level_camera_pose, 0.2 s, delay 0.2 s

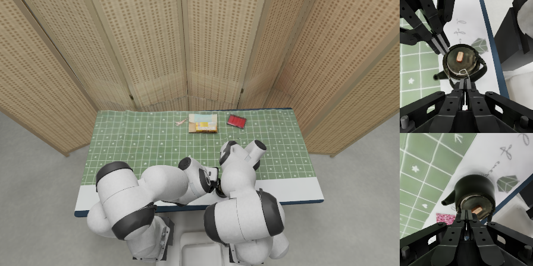R 162 1145 344, -37 90 -24, 53 0 -85, 2. L 85 1142 312, 46 89 -6, -12 0 -99, 2. Camera 1261, 0 87 49, 100 0 0
R540786336463590476553500415002 L521786328546589494488500401002

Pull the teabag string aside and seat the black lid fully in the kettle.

R542786336466591476555499416000 L521786328546589494488500401000
